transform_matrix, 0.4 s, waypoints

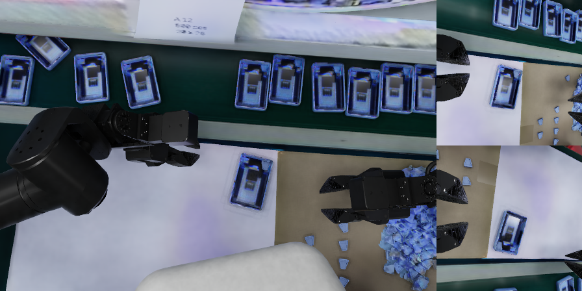R 240 -184 112, -6 50 -86, 99 14 1, 28. L 318 74 112, 2 -53 -85, -100 -3 0, 11. Camera 185 18 953, 17 1 -98, 7 -100 0
right matrix: -0.124 0.990 -0.064 0.240 0.856 0.139 0.499 -0.184 0.503 0.007 -0.865 0.112; gripper: 0.028
left matrix: 0.023 -1.000 0.020 0.318 -0.847 -0.031 -0.530 0.074 0.531 -0.005 -0.848 0.112; gripper: 0.011

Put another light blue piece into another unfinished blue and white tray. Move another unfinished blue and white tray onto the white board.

right matrix: -0.280 0.946 -0.163 0.198 0.818 0.324 0.475 -0.247 0.502 -0.001 -0.865 0.040; gripper: 0.029
left matrix: 0.208 -0.970 0.127 0.417 -0.823 -0.244 -0.513 0.189 0.529 0.002 -0.849 0.053; gripper: 0.012
